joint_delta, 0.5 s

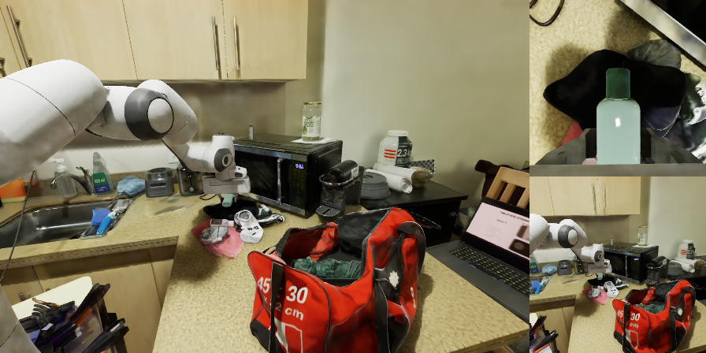R joints 27 61 3 -71 -3 133 29, 658 367 91, 2 2 -100, 73 -68 1, 39. Camera 162 -434 515, 63 71 -33, 74 -67 -3

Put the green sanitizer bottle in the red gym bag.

R491424504429504480491496
